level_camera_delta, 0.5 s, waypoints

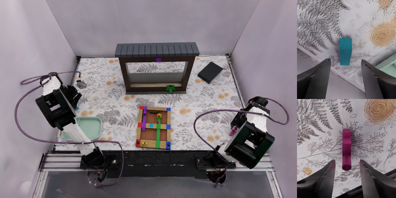R 464 900 345, 16 97 19, 77 0 -64, 37. L -478 892 506, 19 97 17, 72 -2 -69, 47. Camera 949, -2 86 51, 100 2 0

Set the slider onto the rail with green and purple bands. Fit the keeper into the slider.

R500500500500500500501 L504523502502501501501
